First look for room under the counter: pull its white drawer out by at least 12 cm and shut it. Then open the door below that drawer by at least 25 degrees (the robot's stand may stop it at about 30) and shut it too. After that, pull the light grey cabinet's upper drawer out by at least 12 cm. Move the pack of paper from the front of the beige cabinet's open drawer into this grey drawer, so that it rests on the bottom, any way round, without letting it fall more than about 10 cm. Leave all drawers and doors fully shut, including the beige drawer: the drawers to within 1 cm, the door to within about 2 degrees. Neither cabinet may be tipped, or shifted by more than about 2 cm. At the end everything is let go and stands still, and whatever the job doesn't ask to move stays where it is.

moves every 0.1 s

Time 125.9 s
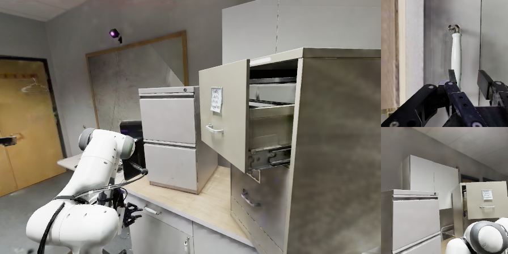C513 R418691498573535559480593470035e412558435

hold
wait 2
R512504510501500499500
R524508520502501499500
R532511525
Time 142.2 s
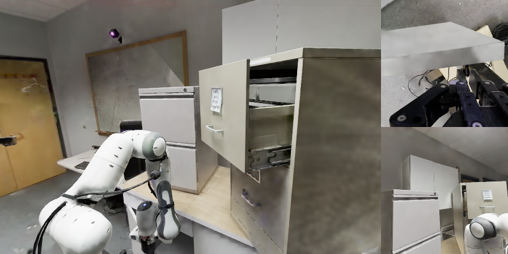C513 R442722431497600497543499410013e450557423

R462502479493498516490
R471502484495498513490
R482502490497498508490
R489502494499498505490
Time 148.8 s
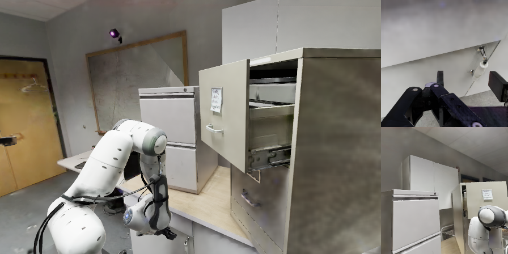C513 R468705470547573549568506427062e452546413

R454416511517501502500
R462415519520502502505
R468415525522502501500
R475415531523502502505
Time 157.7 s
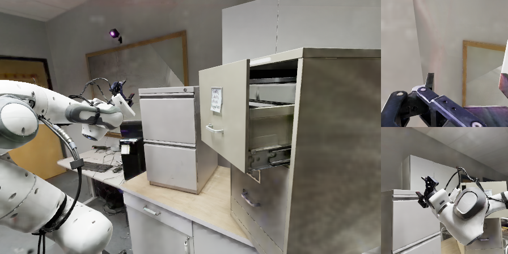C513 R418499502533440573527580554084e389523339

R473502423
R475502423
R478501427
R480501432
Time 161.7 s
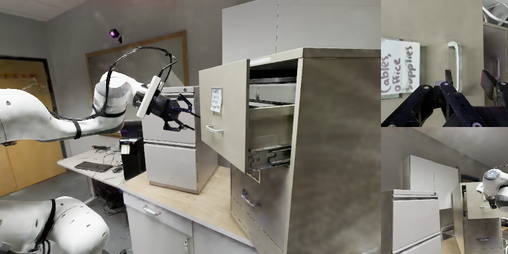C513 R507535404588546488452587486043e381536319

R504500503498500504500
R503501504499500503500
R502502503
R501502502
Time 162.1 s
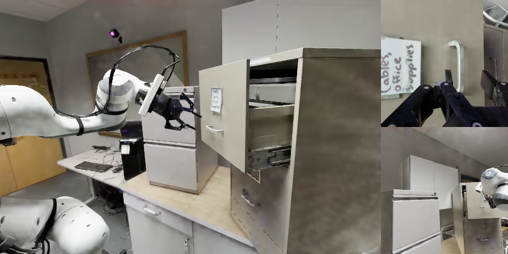C513 R508535405586548487450585485043e382534320

hold
hold
R498500500
R498500499
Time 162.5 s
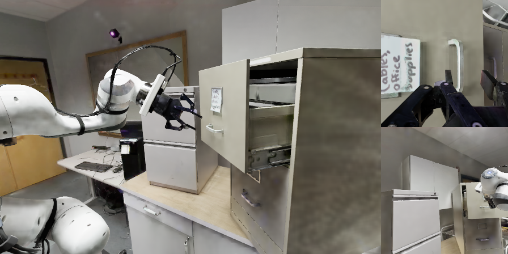C513 R508535405586549487449585485043e383534320

R498500499
R498500498
R498500498
R499500498
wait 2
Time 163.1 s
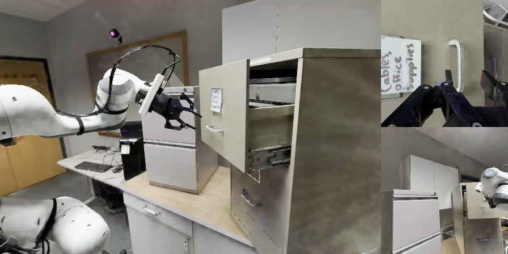C513 R508534405586549487450585485043e383534320

hold
R499502500
R500502500
R497498519498497495506
R495494538497495489506
R490487564497491481509
R488484584498488475500
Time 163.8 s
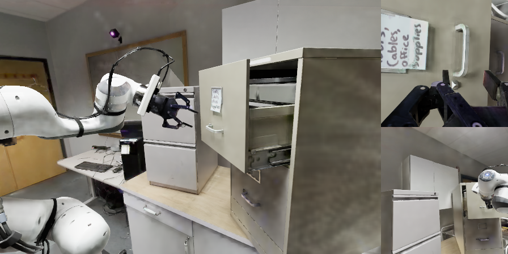C513 R505532415591540491459589480051e383533322

R484484595500485473509
R480486598501484473505
R475486596504481474509
R471486594506480476505
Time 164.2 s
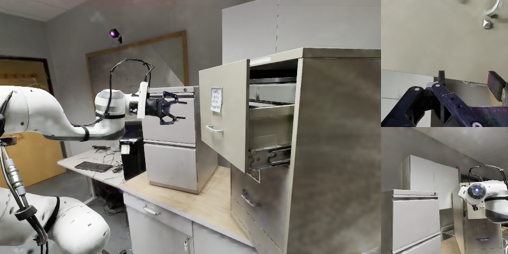C513 R496527442599513508489597476061e384529328

R464487590509477479509
R458487587511476481505
R451486583513474483509
R445486580513472485500
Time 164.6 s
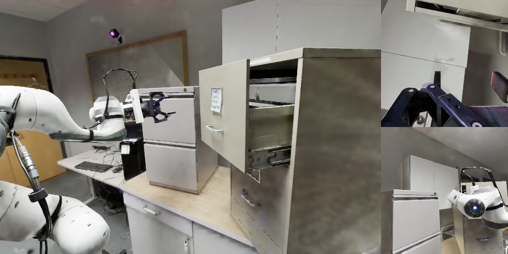C513 R481522465594490531514598487070e384526333

R439485576514470487510
R434485572514469490506
R429485568514467492510
R425486564513466494500
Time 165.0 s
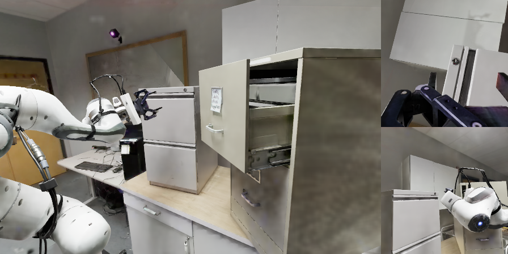C513 R460516483579471555529595509080e385525334

R422486560512465496509
R420487558512465497505
R424487556510466498500
R429488556509468499500
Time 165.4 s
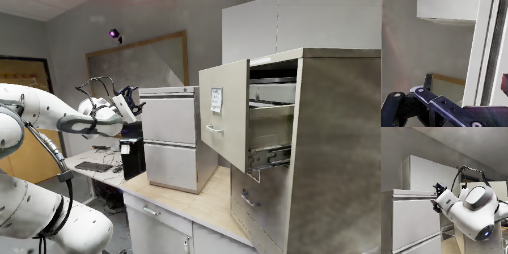C513 R436509496554458572528591532087e389524335

R448491555506474501500
R465492554504479501500
R483498543501487502500
R494502533500492502500
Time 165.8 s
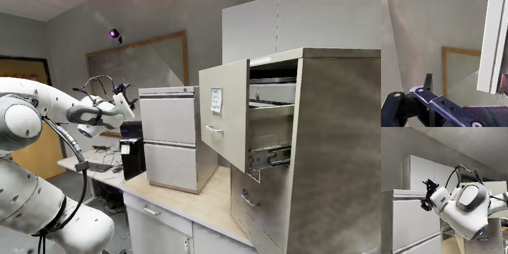C513 R425505506540454579522589541087e393521340

R499505523499495502500
R499506516499496501500
R499506513499497501500
R499506511499497500500
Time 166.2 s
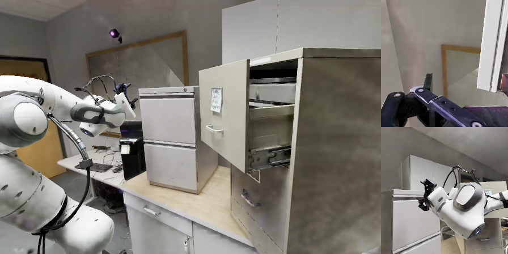C513 R424505509539454580520589541087e395520343

R500506510
R500505508
R501503505
R501500502
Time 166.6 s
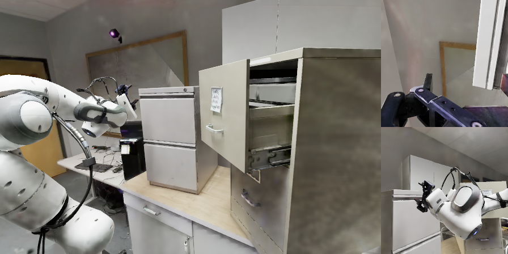C513 R424507512538455581519589541087e396519345

hold
R501499498
R501499498
R501500498
R501500498
R501500498
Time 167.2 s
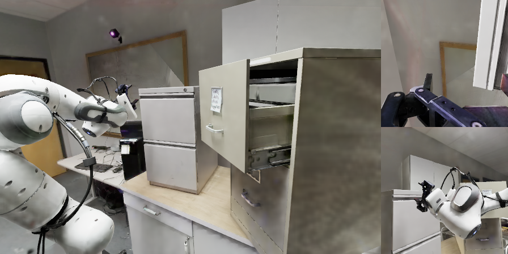C513 R424506512538454581519589541087e396519345

R500500498
R500500498
R499500498
R499500498
R503499508
R508497518
R512496527
R514495535
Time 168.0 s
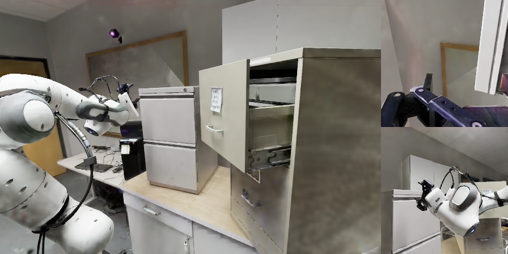C513 R426505514538454580521589541087e396518348

R513498537
R512499536
R509499531502500501500
R506498526504500499500
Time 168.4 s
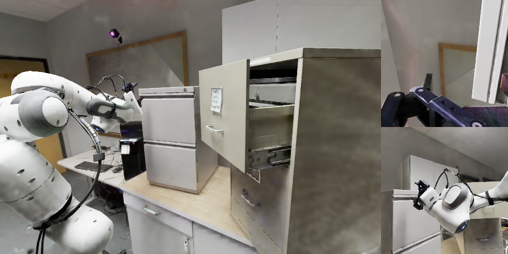C513 R430504521538454581520589541087e399517354

R503495518506500498500
R501495513508500497500
R500493507510500497500
R499493504510500496500
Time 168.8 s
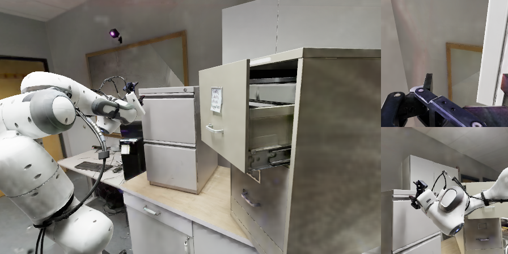C513 R430502524536447577523585547087e401516359

R498493501509500497500
R498494499509500497500
R498495497506500498500
R498497496504501499500
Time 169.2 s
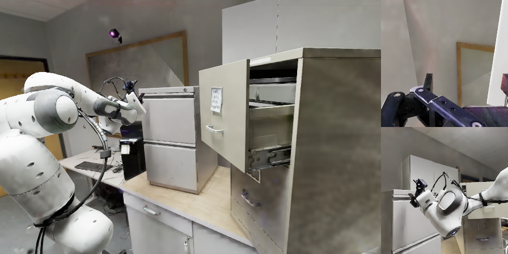C513 R430499524534442574525581553087e402516360

R497499493503501499500
R496500490
R495500487
R494501483
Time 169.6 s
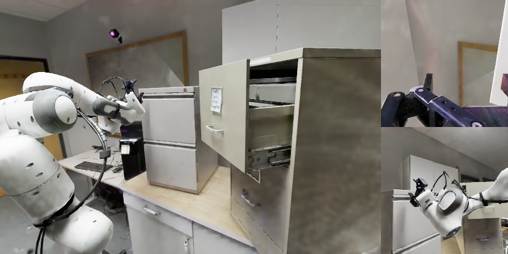C513 R429498523533441574525581553087e401516359

R494502480
R494503478
R493504474e483505478
R491505472e482506475
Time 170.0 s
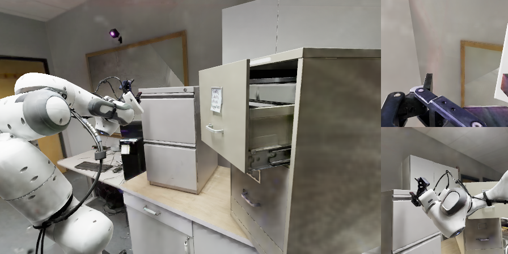C513 R426497519532440573526580554087e399517355

R490506467
R490506463
R489506456500502502500
R486507451500502503500
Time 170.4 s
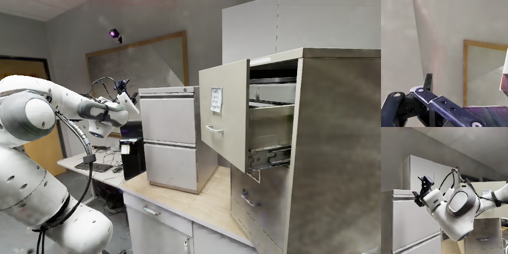C513 R422497511532439573527579555087e394519347

R483507445500501503500
R480507440
R479507436
R480507434
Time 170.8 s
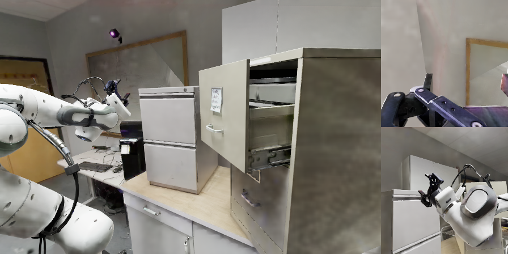C513 R415497497531439573525579555087e388525333

R482507433500502502500
R483507433500503501500
R485507437500503501500
R487507441500503501500
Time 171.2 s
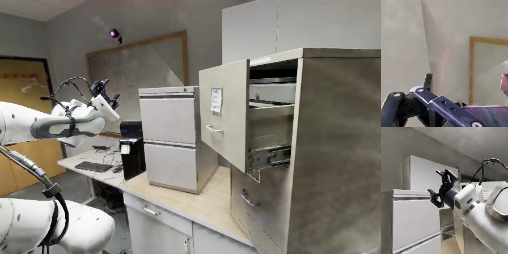C513 R407498480531439573525579556087e384535317

R491508449499503502500
R494510457499503502500
R498512468496503503500
R501515476494503504500
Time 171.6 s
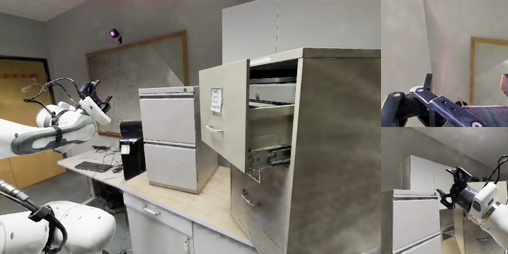C513 R403499469532440573526580555087e383545307

R503517484491502506500
R505519489489502507500
R505516492488501507500
R504513493489501506500
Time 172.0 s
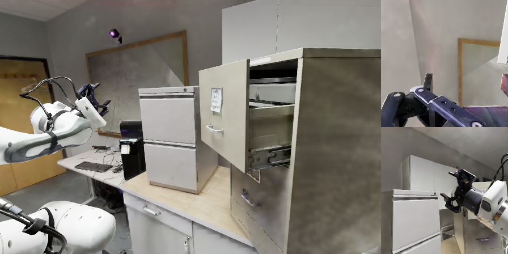C513 R403504467535449578522586546087e383549303

R497513482492501505500
R490515470494501504500
R493515465495503503494
R499515462497505502494e503544472
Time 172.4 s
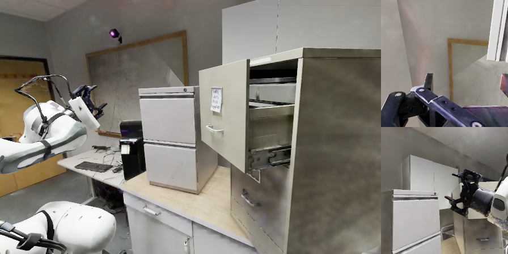C513 R401507461538455581519589540084e382556299

R519513465497511502490e495542478
R536511468496516503495
R557508471494524504490
R574504471493530505494
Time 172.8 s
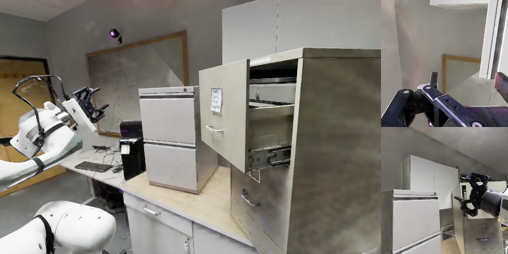C513 R409509453551459575523591534073e379565296

R585503470492534507490
R589504469490535509495e490495508
R589508468488535512491e497485509
R587512468486533514495
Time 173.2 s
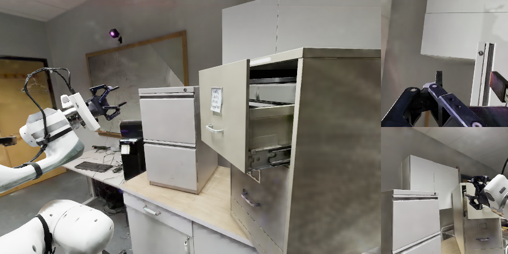C513 R434508443577467555526594520062e372566299

R585518470484531518490
R583521473483529521495
R581522472482528524491
R579524472482527526495
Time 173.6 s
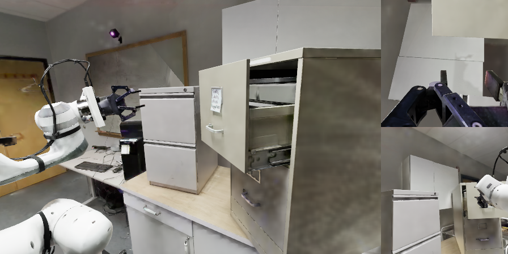C513 R457512432594487531513599502052e371560303

R578527470483525529490
R577530468483523531495
R575533465485520532495
R574536463486518533500
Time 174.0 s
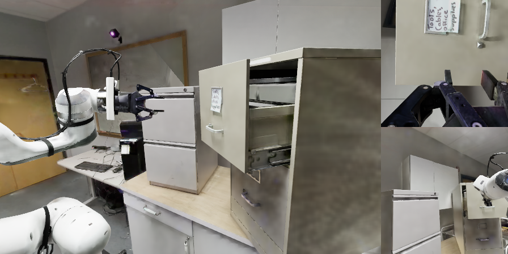C513 R477518421599511510490599491044e371551310

R572539462488515532500
R571541462489513532500
R565540469491510527500
R559539476493507523500
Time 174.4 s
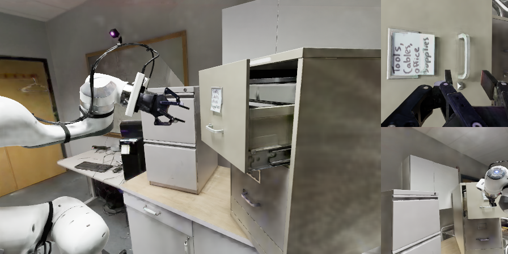C513 R500529406592538492461591488044e376540316

R539529489494504517500
R521521498495501512500
R508512504496500508500
R502509504496499507500
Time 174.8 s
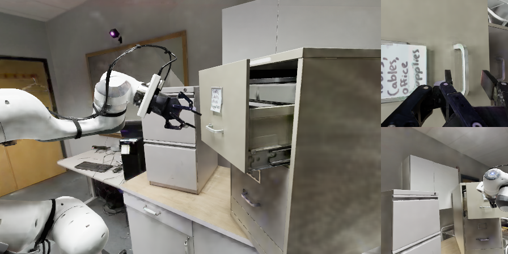C513 R508532404589544488455588488044e380536320

R500509503497499507500
R500510503497499507500
R501508502497499506500
R501506502498500504500
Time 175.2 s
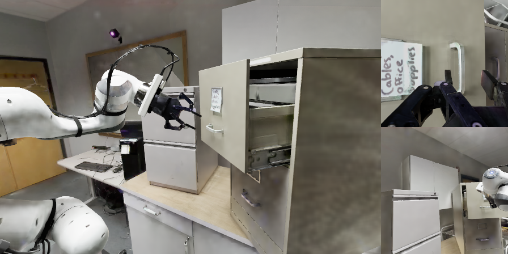C513 R508534404587548488451586486044e380535320

R501504502
R500502501
hold
hold
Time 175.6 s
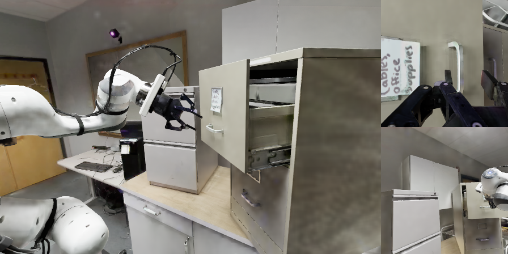C513 R508535404586549487449585485044e381534321

hold
hold
hold
hold
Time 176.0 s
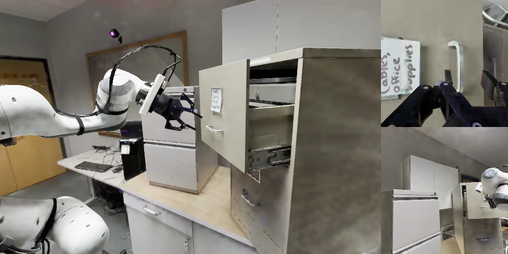C513 R508535405586549487449585485044e382534321

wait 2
R497496518499497494506
R495493537497494488506
R490488563497490480510
R487487582497487474505
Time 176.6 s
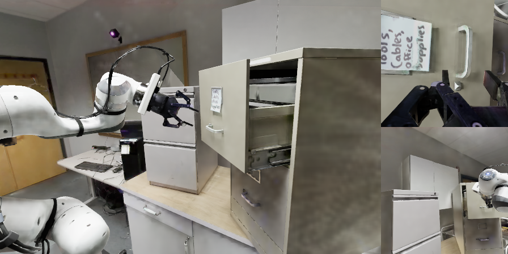C513 R505531414592539492460589480053e382533322

R481489591500484473509
R477490594501482473500
R470490590504480475508
R464490587506479477505
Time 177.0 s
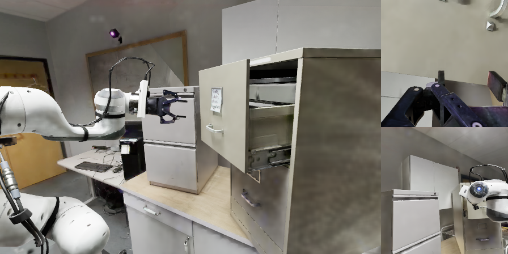C513 R496525441599513509490597477062e382530328

R457490583509477479509
R452491580510475481505
R446492576511473483509
R442493572512472486505
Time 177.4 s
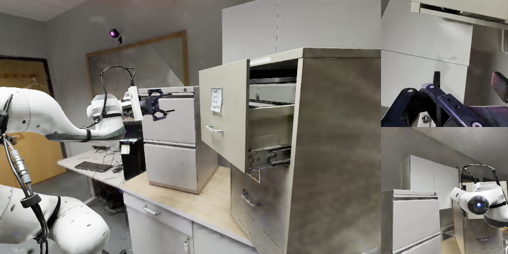C513 R480519464594490533515598488072e382528331

R437494569513471488509
R433494567513470490505
R429493565512468492509
R427494564512467494505
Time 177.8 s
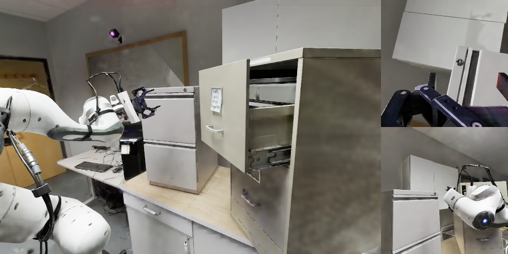C513 R459513481578471556529595509082e383527332

R425494562511466496508
R424495561510466497500
R429496561509467499500
R434497561508468500500
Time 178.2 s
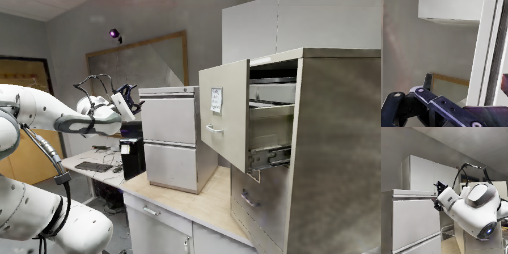C513 R435507495554458573528591532087e388525334

R453498559506474501500
R468499558504479501500
R485505545501487501500
R494509532499492501500
